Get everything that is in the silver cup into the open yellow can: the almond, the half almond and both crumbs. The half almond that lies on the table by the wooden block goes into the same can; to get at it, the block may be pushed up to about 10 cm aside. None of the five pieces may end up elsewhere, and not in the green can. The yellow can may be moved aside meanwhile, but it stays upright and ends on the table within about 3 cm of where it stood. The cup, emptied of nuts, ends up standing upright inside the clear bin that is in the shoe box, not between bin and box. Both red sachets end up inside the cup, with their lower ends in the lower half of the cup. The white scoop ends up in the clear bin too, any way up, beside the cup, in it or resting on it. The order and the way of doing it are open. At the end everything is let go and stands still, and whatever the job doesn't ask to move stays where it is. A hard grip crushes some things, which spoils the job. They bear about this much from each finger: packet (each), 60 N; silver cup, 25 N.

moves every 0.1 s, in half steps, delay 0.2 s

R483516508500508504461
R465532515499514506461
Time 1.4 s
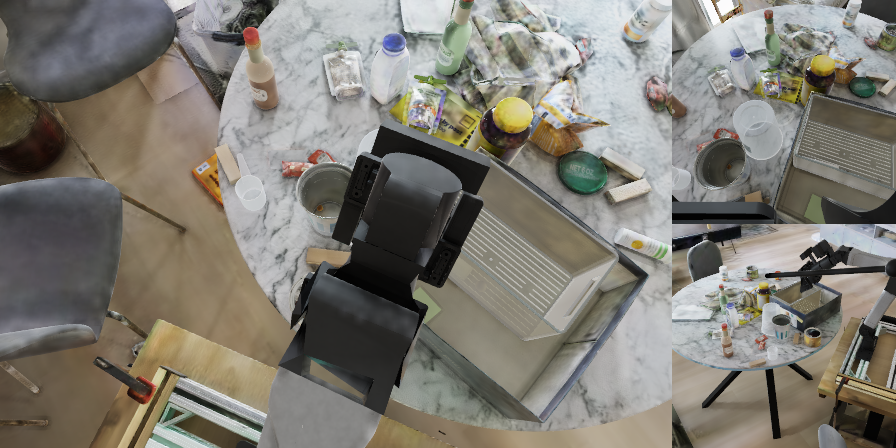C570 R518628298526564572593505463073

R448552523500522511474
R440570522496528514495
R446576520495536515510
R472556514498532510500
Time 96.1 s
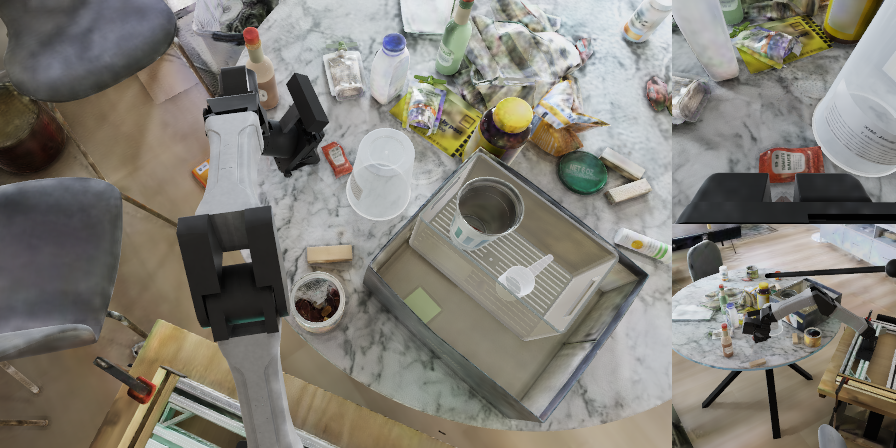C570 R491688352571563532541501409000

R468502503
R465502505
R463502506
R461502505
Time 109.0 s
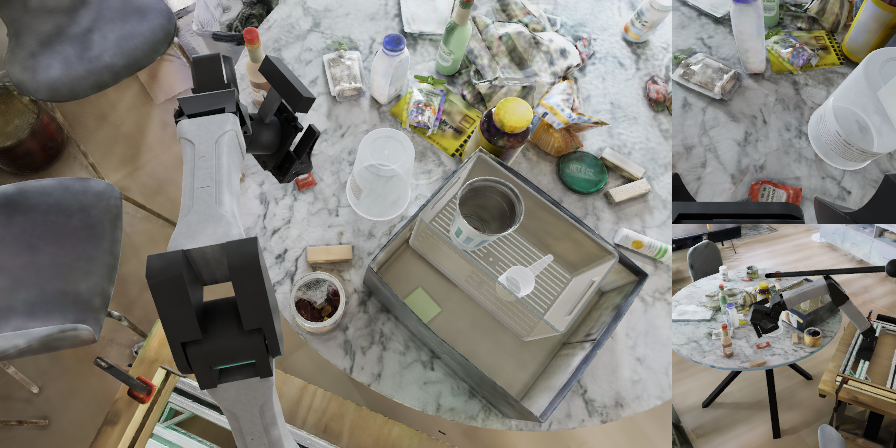C570 R484671345559568544563496422059

R530436511529458489500
R527430523539456491500
R531428529543456491500
R532438527543456491500
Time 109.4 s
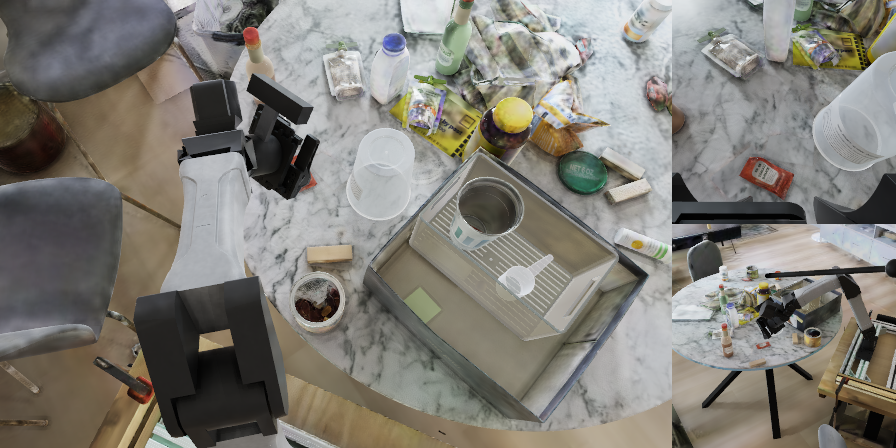C570 R482672337545570556581496441058

R532444527543458491500
R532450527543458491500
R530452526543458491500
R532452527545458491500
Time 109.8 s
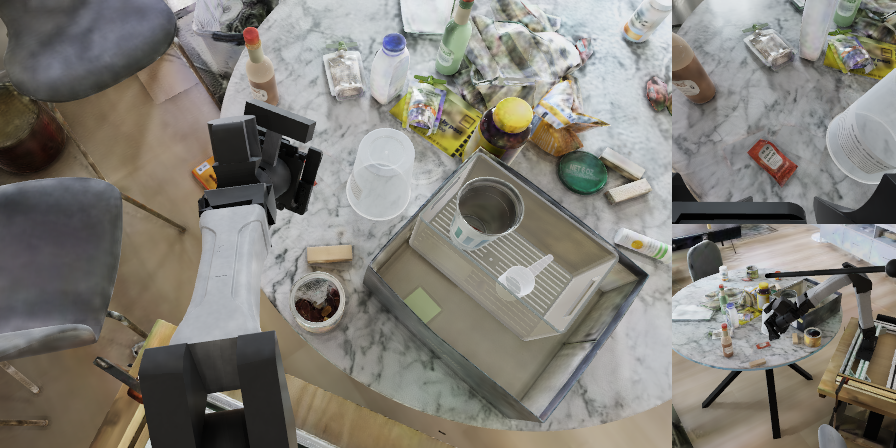C570 R481674332525567570594502465058

R534452528546458490500
R537454531545462491500
R539452536543468491500
R539448541543474491500
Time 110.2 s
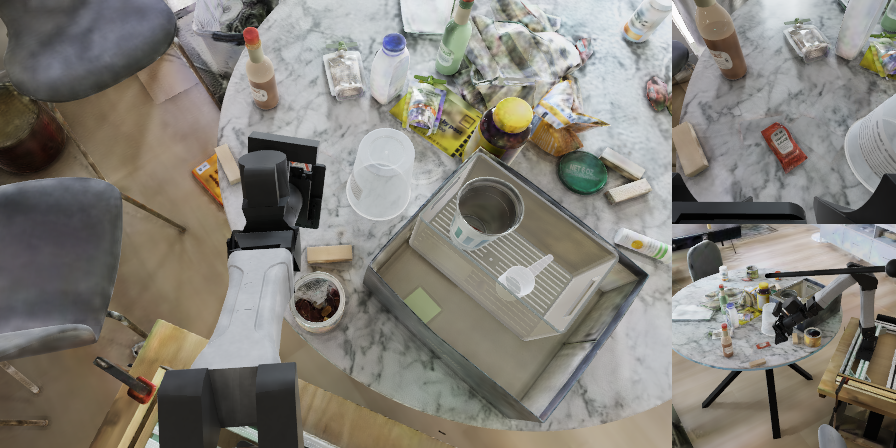C570 R481679328502563577599507492058

R538442543540486489500
R541446542535492489500
R543452541533496490500
R549462537531498489500
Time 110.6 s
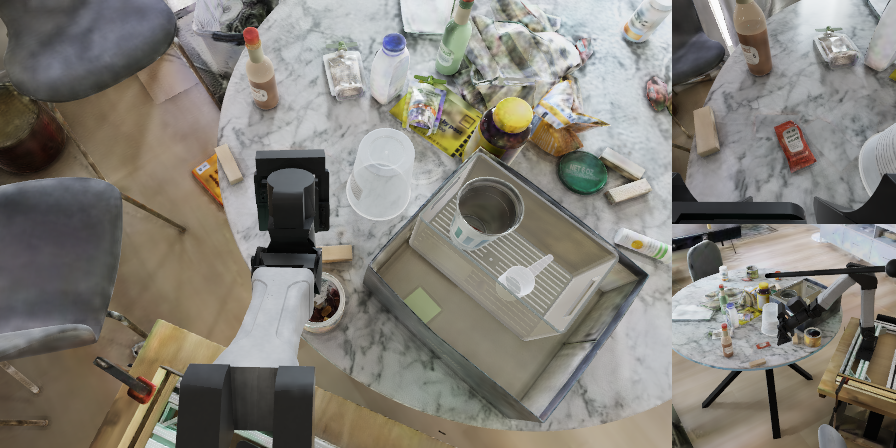C570 R480680327485557581599509511058

R554472532526500490500
R553478529524502491500
R550478531522508490500
R550478531520512489500
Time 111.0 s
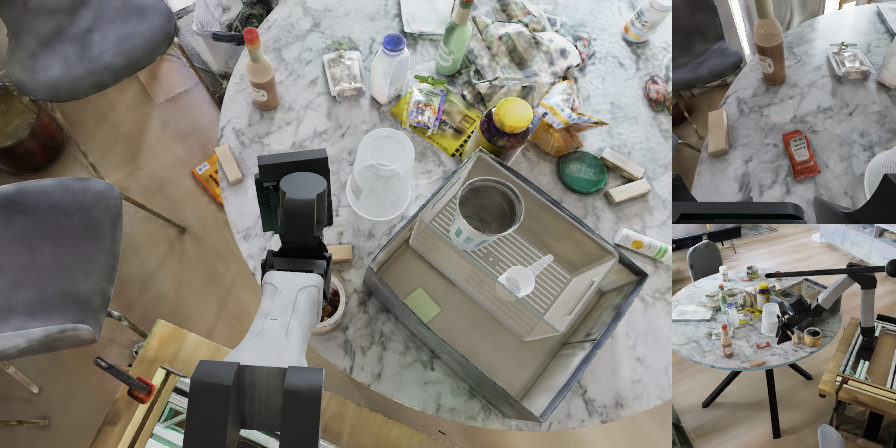C570 R480679328476551582597510522058

R548474530518516488500
R552474531516518487500
R553474529516520487500
R553474529516520489500
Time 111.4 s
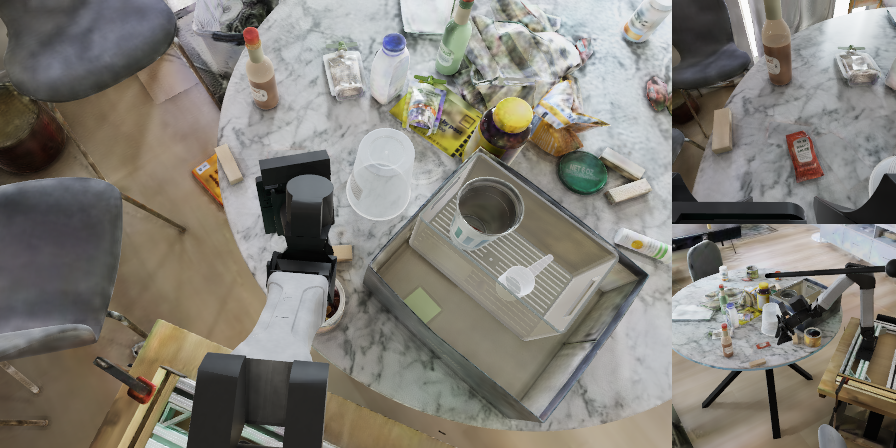C570 R480679329473550582596510526058

R551476529516520489500
R540480524512516492500
R525486517508512492500
R513490510504506495500
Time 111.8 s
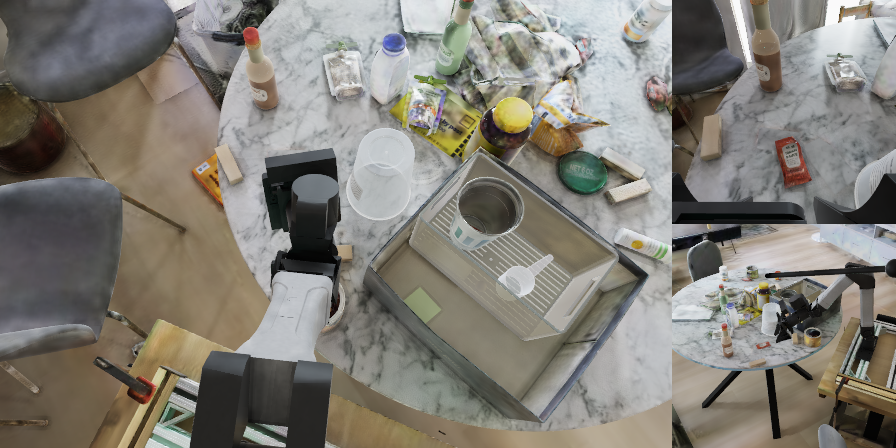C570 R484678331477547585597507522058

R506492507
R502494505
R498494504
R498496504
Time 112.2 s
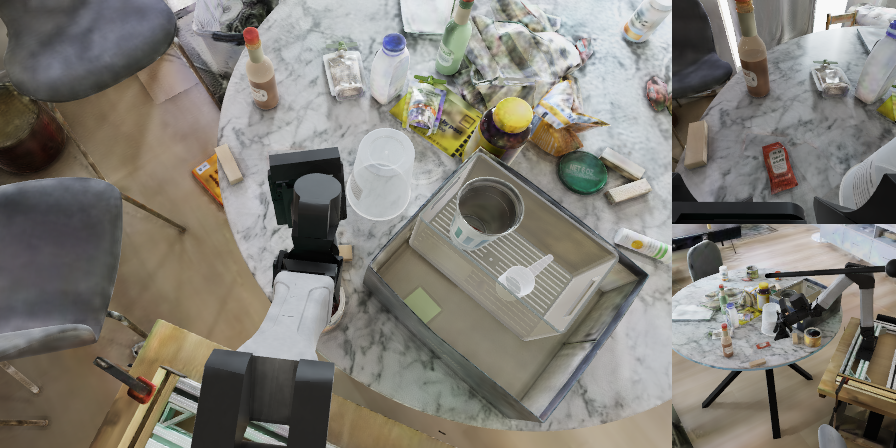C570 R487677332482545587598504519058

hold
hold
R497504497
R497504497
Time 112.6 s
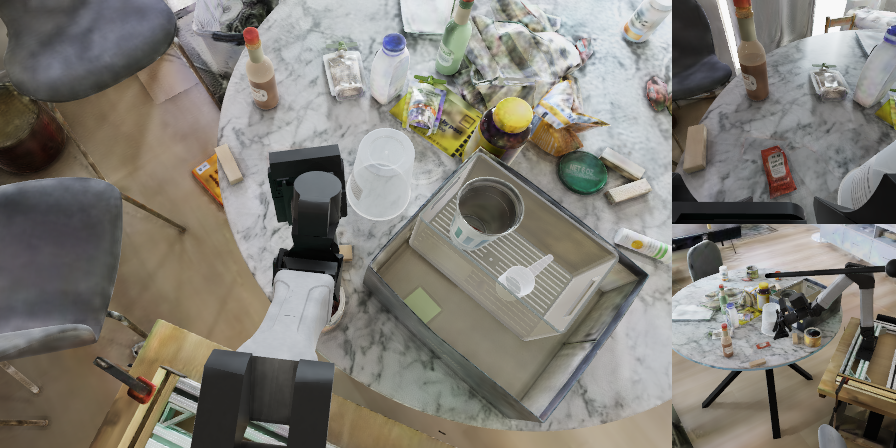C570 R487676333482544588598503519058

R499504497
R499504497
R499504497
R499504497
R499504497
R499504497
R499504497
R495516507
R490526518
R487532525
R489524530
R487508534509502500500
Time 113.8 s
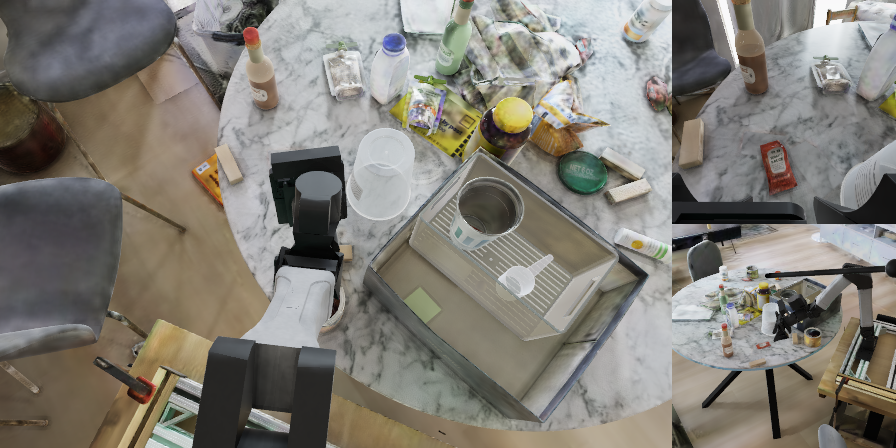C570 R487680333482548586598504518058

R491498535513502499500
R496492535513504499500
R497492531513504501500
R498492530511504500500
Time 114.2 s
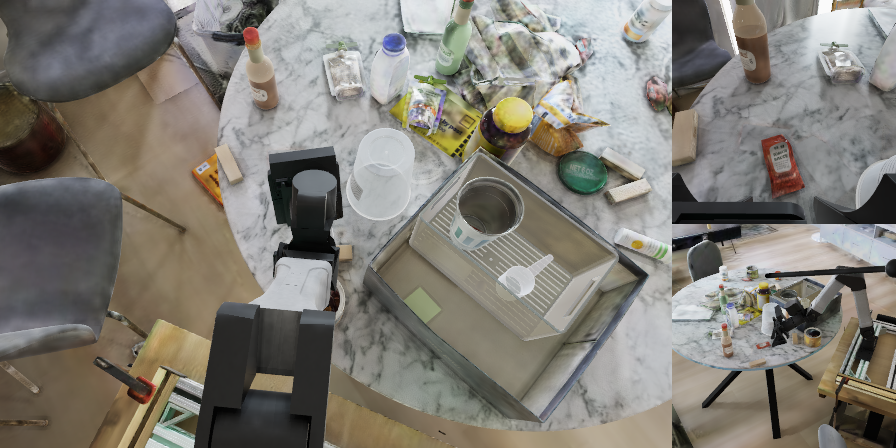C570 R485686335481549585598504519058

R496492529510502502500
R495492526508502501500
R494494524508502501500
R493494521508502501500
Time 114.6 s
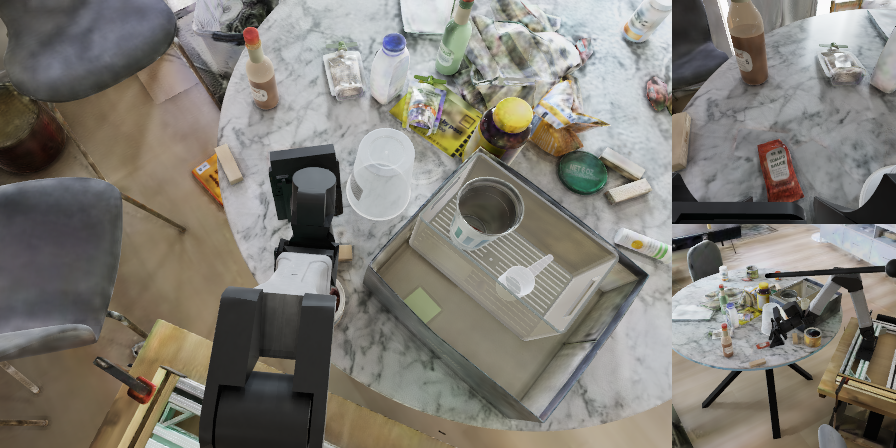C570 R485688338482549586598504519058

R494498519508502501500
R494498519506502501500
R495502517506502502500
R494504515
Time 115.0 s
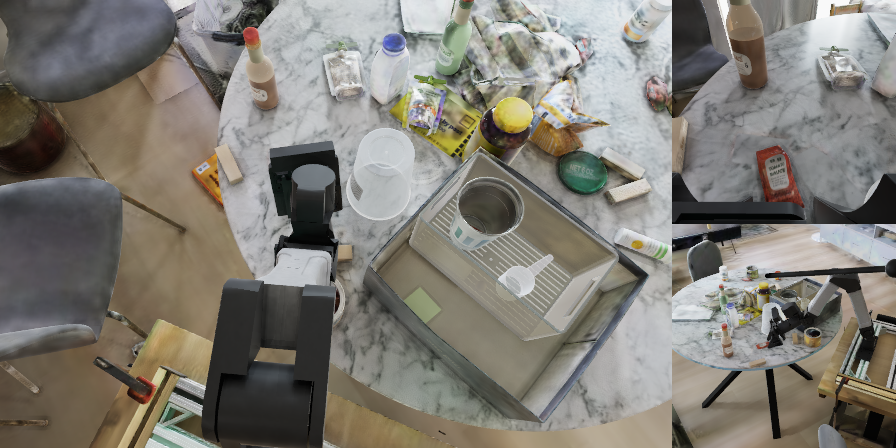C570 R485688340482547586598503519058

R493506512
R494506508
R493506506
R495508502
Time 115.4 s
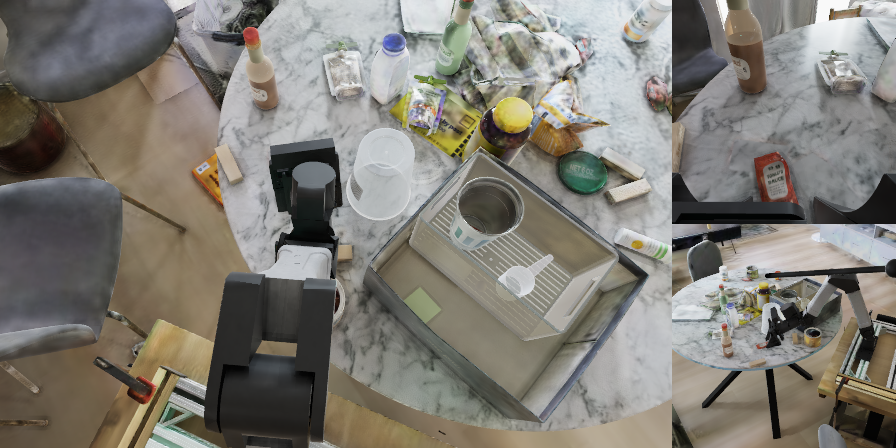C570 R485688342482545587598503519058

R495506502
R495506502
R493506501
R493506501
R494506499
R496506500
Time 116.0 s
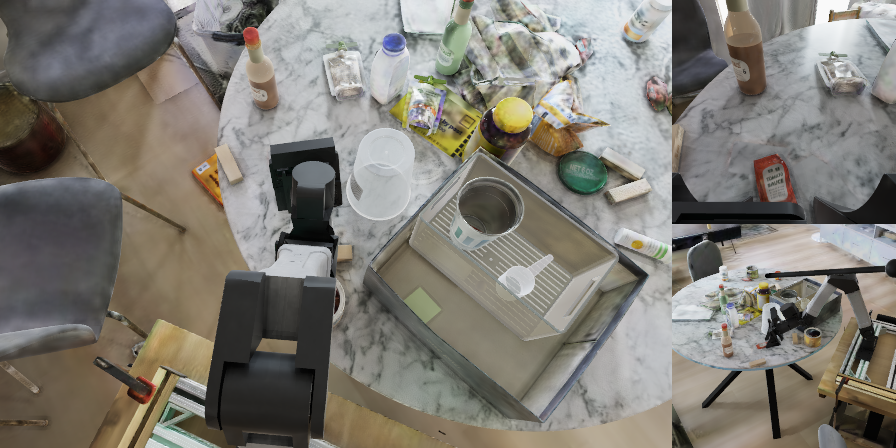C570 R485688343482545587598503519058

R494508499
R496506498499502502495
R496506498497500501495
R497506497497500501494
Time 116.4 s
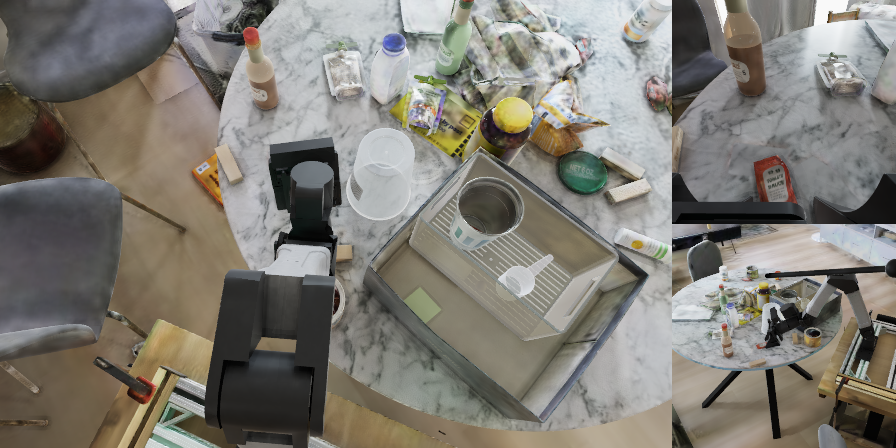C570 R485688343482544588598503518057

R498506495497500501494
R500506496497500501495
R498506495497500501494
R498506495496500498494
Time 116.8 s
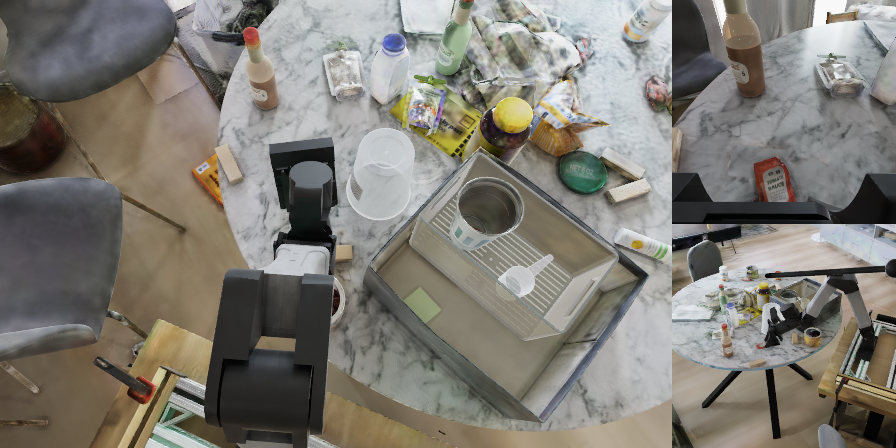C570 R485688344483544588598503518044

R501508494496500498494
R501506494496500500494
R498506495497500501495
R499508493496498500495
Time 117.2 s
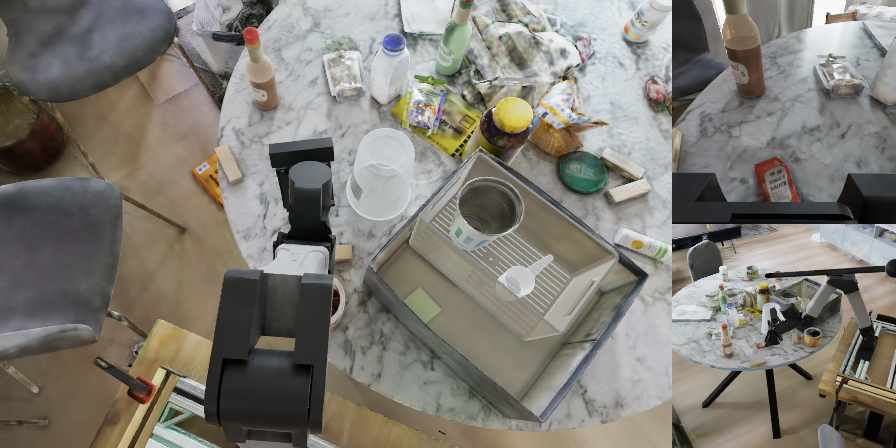C570 R485688344483544588598503517034

R501506494498500499494
R501506494497500501495
R500506496497500501495
R500506496497500501494
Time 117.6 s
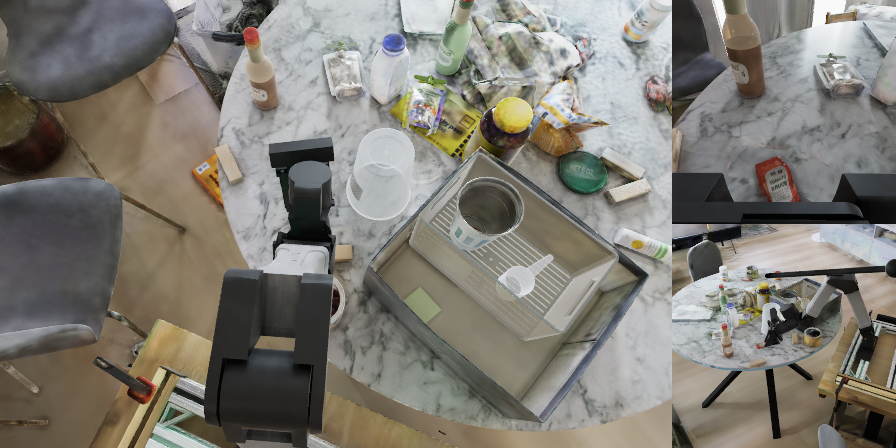C570 R485688344483544588598503517029

R500506496497498501495
R500506496497500501495
R500506496498500499507
R500506496
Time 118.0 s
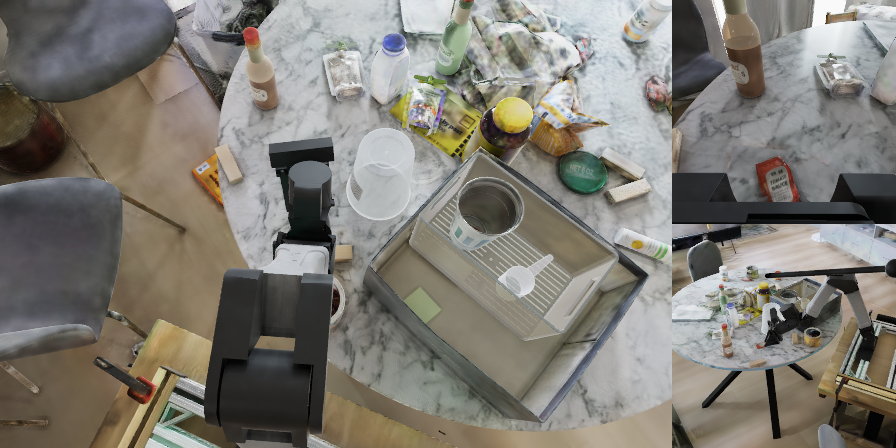C570 R485688344483544588598503517027

R500480496
R500454496
R498418484495498496500
R496384479497496492500
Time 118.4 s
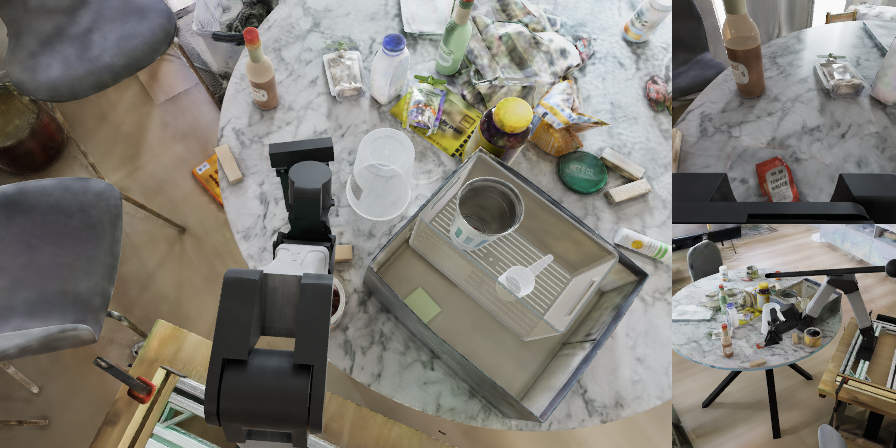C570 R485688344483545588598503517027

R503342477503492484500
R504358495511492485500
R513354490511490481500
R521362476503488477500
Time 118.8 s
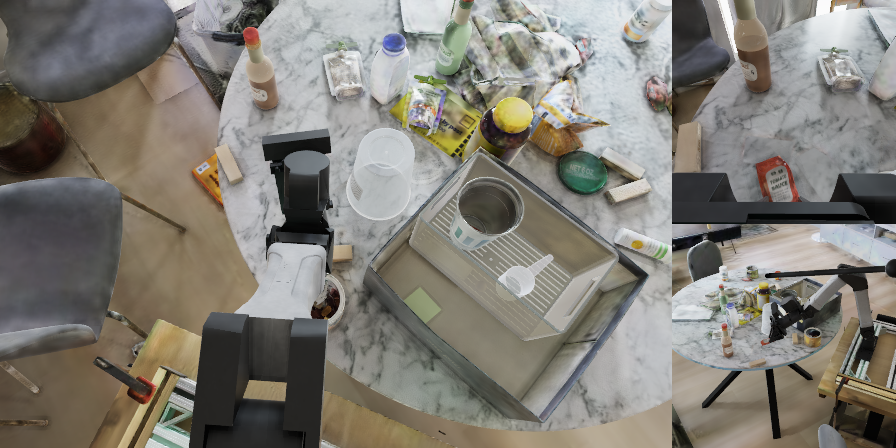C570 R484678338482552583598503519027

R532352462495484472500
R543332457496480470500
R537364470502484475500
R544378460496482474500
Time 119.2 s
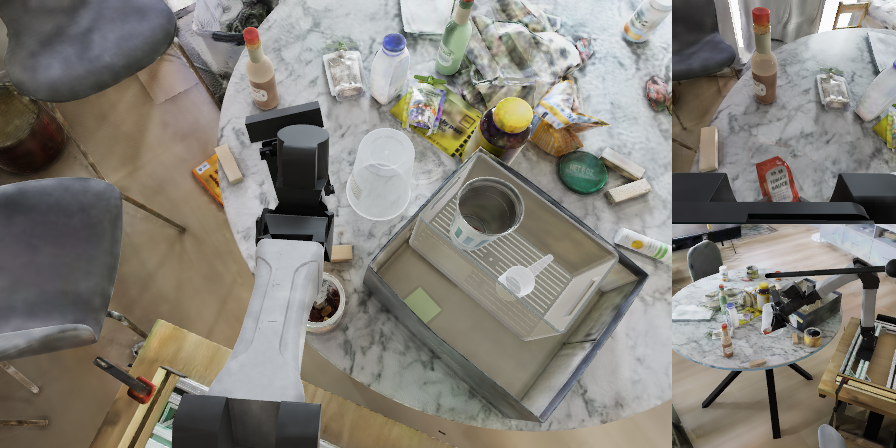C570 R486661334482557580597495526027

R552406446485478469500
R568404438478474464500
R585414445481476463500
R588442449478476464500
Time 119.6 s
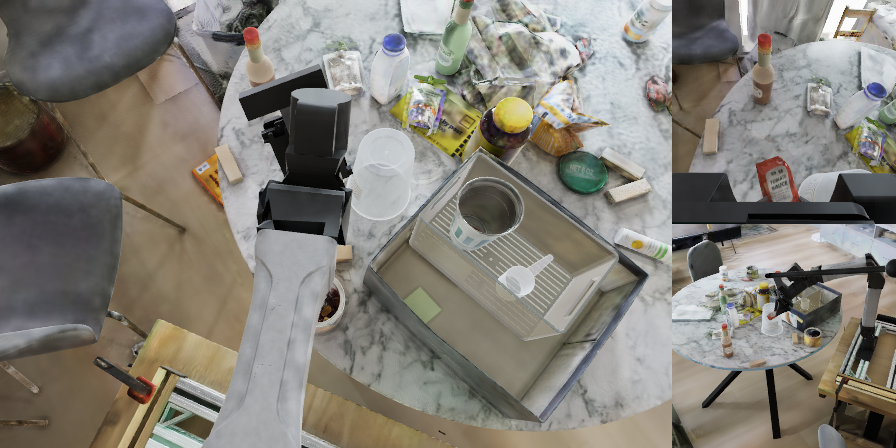C570 R493644328482564575593486534027

R571476457478478471500
R572496464474480474500
R578494471477482473500
R589480480482482470500
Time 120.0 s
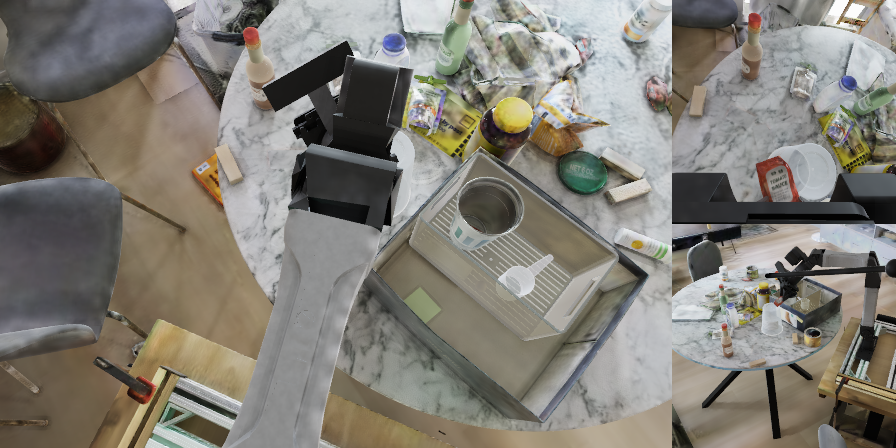C570 R507636321486574565587478544027

R598474486485484469500
R600476485486486468500
R602480486486486468500
R576482490490488474500
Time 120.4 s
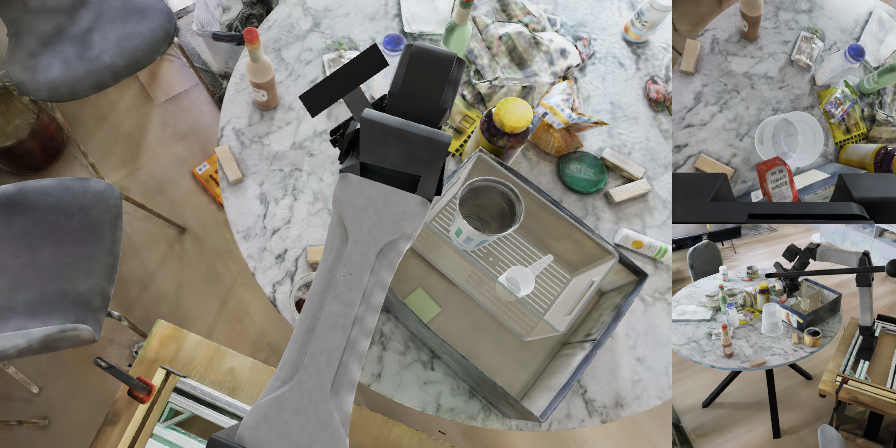C570 R520637316489584553582478553027

R579482493490488474500
R586482494490488472500
R602482496489490469500
R584480497494492473500
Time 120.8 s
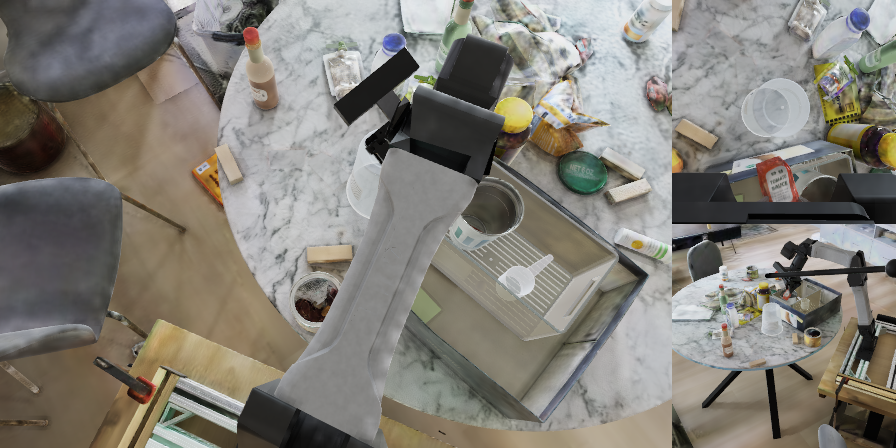C570 R532638313493590543577478560027

R584484497492492473500
R576486496491492474500
R578484501494492473500
R570486504495492476500
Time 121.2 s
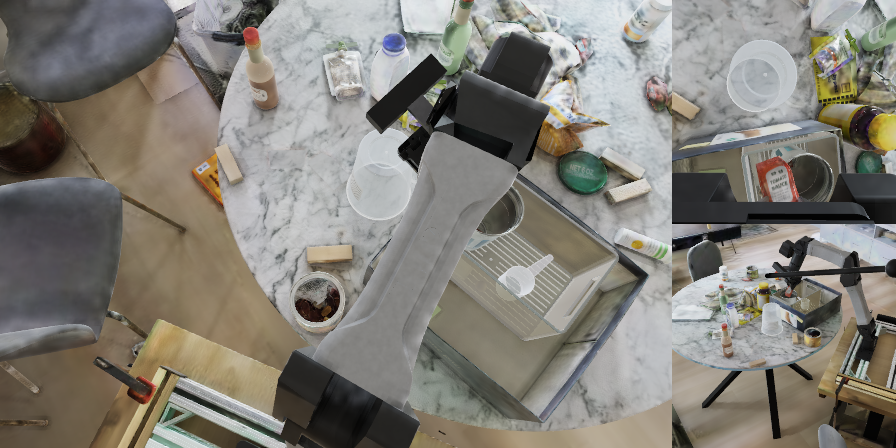C570 R544639311499594534573478564027

R565484500497494477500
R557482503500494480500
R548480506502494481500
R544478508504496482500
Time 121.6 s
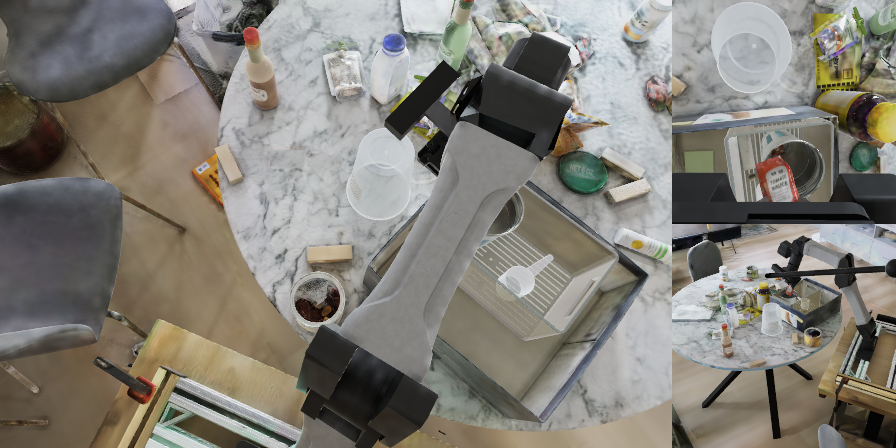C570 R551641310503596527570479568027

R544480510505496483500
R544480510505498483500
R544480510505498483500
R541478511507498483500
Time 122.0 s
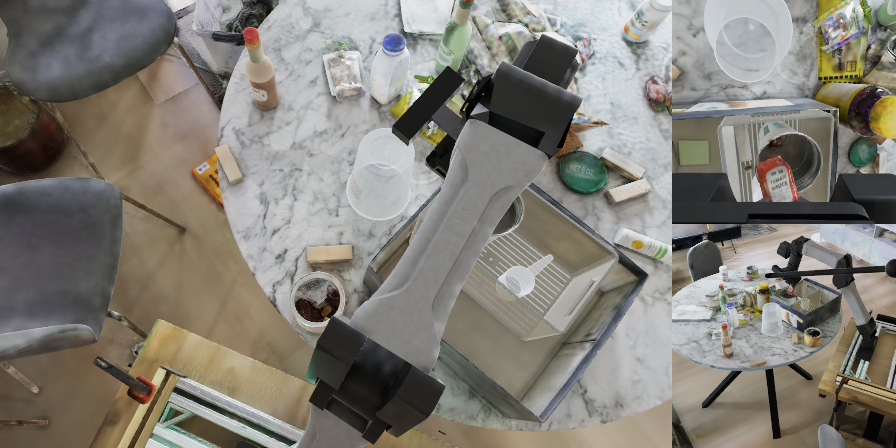C570 R554642309505597524568479571027

R536476512508498486500
R532474512510498487500
R529472513510498487500
R525474513510500487500
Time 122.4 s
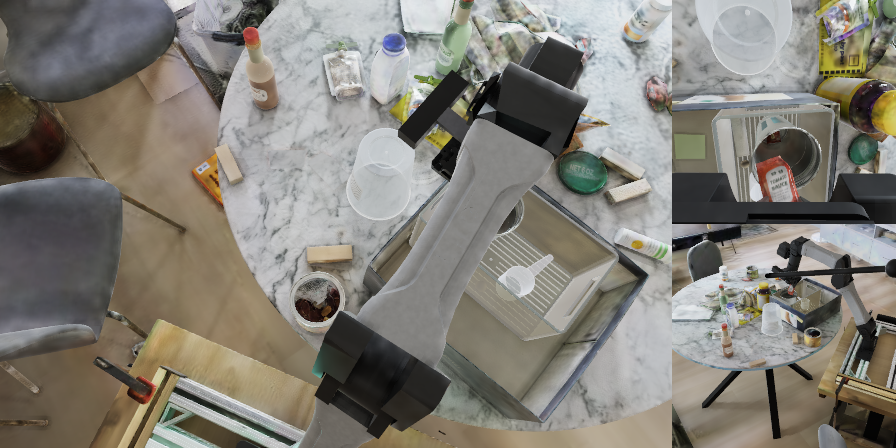C570 R557643309506597522567480571027

R524474515510500487500
R524474515510500487500
R522476514512500488500
R519484512508500491500
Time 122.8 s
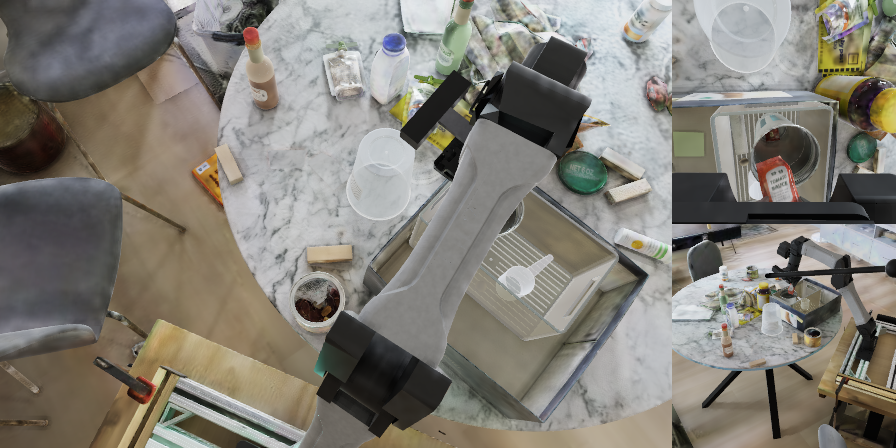C570 R557642309507597522567479572027

R513490510507500494500
R505492504
R499494502
R498494499
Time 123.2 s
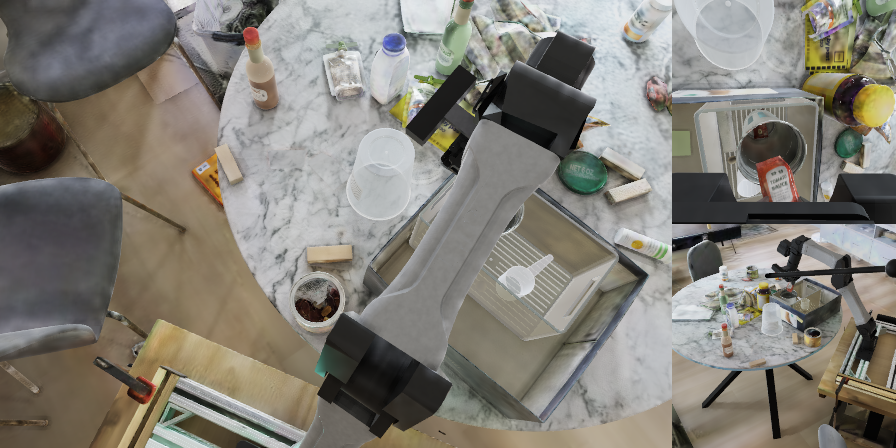C570 R560641311511596525566474571027

R496496498
R497496497
R497496497
R497496497
R497496497
R497496497
R497496497
R497496497
R496496498
R497496497
R497498497
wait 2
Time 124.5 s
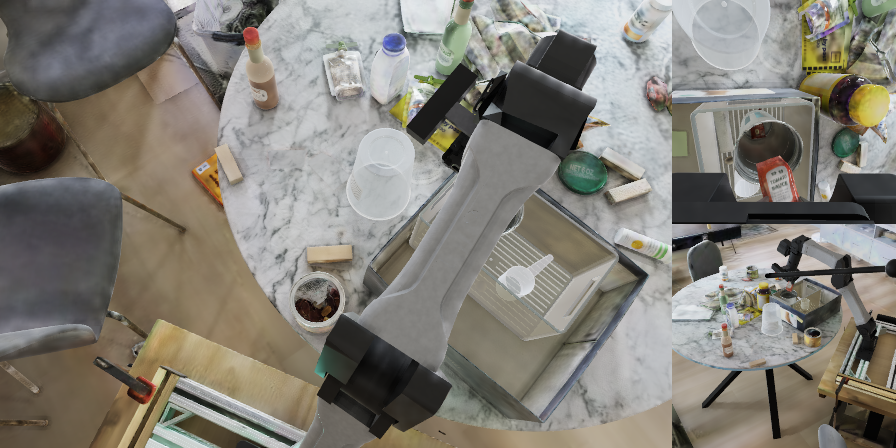C570 R561640311512596526565473571027

hold
R500504500
hold
R502524501497500503500
R504546502494500504500
R504566506491500505500
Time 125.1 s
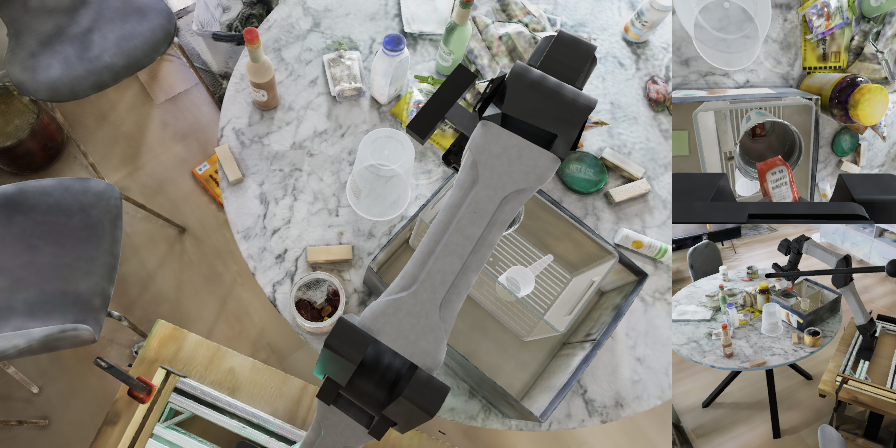C570 R560640311511596526565473571027

R509570515493500506500
R513564525497500503500
R515570531498500504500
R513568525
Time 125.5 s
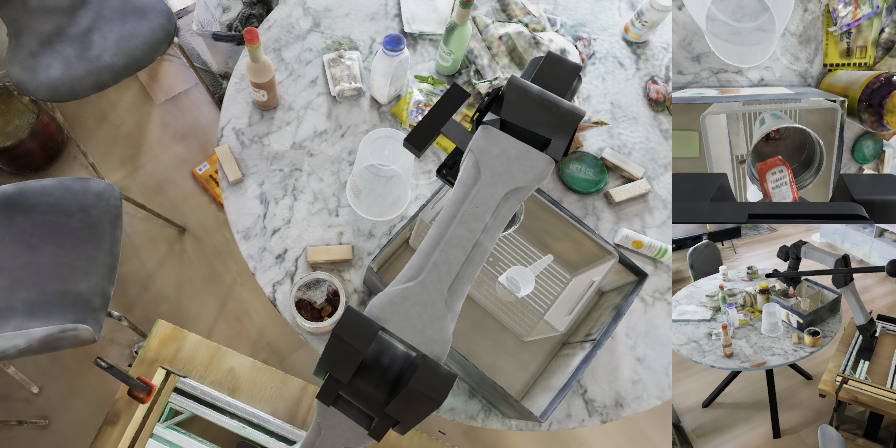C570 R559648309508598520567480572027

R511576524493500506500
R510572522493500506500
R510562522496500505500
R508560521
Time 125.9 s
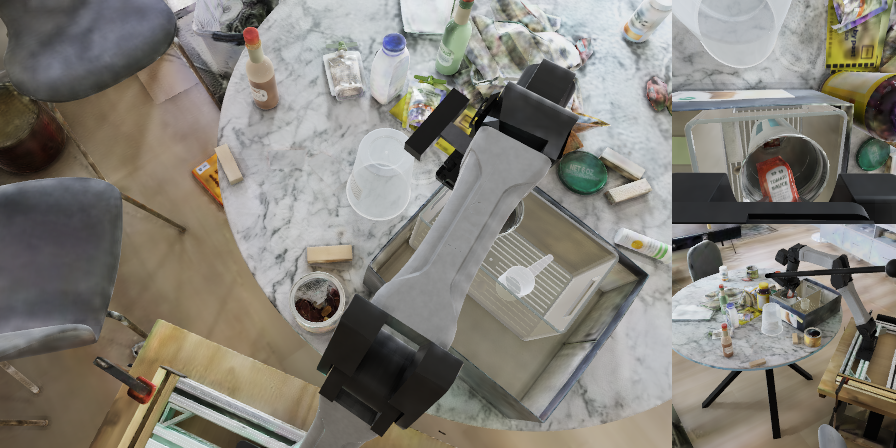C570 R560653310506598518567482572027

R507556518496500505500
R505556518496500505500
R505552518
R505548518
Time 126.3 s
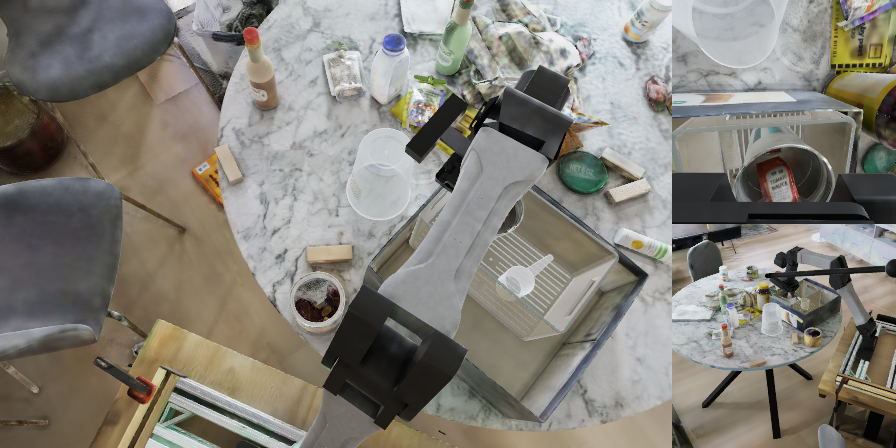C570 R561658311505598517567484573027

R506548516
R504550515
R504548515
R504544515
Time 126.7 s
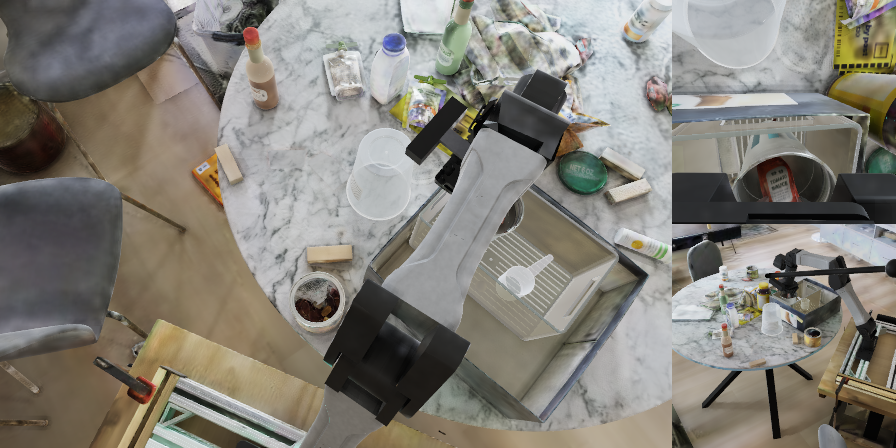C570 R561660311505599516567485573027

R504540515498500504514
R504538515497500503511
R503536514497500503507
R504534515
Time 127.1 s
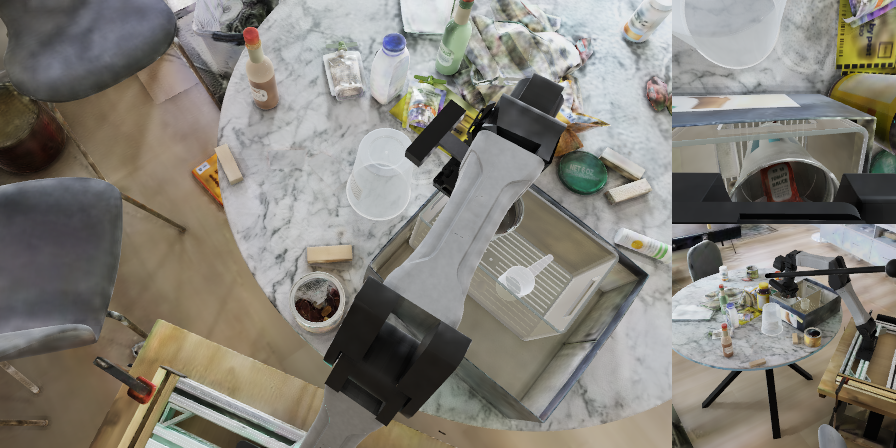C570 R561662311505599516567485573036

R504528515
R504526515
R502522512
R501514507
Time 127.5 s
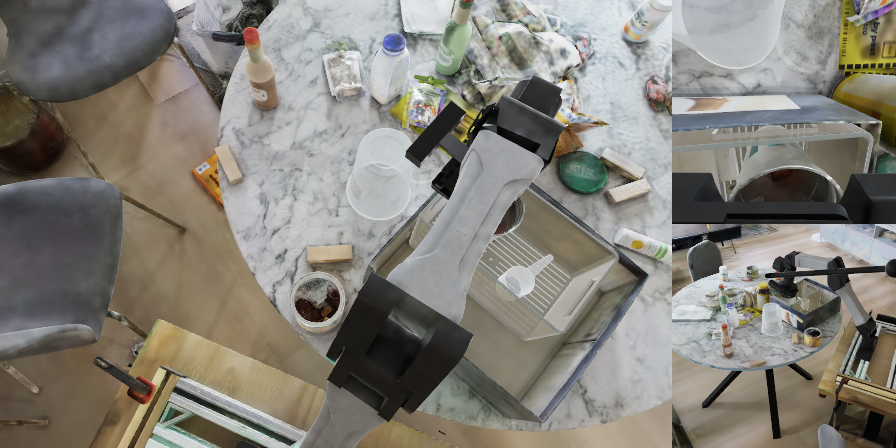C570 R561664312504599515567486573037

R502502505
R502496505
R502494505
R501496503
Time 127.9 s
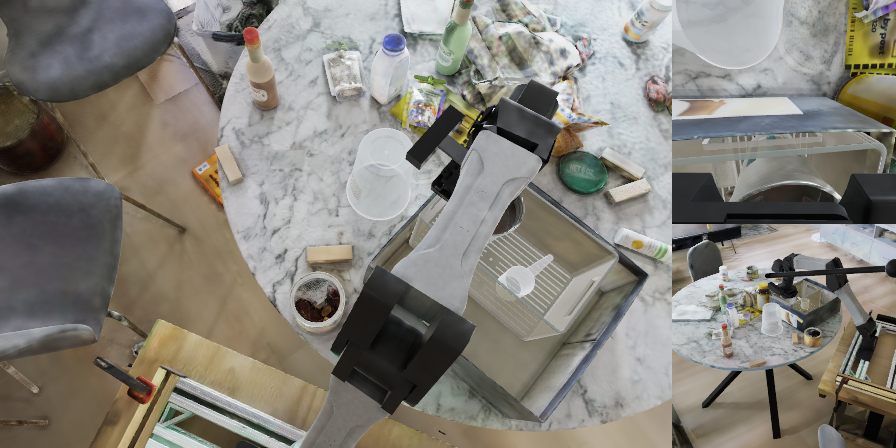C570 R562667312503599513567488573037

hold
hold
hold
hold
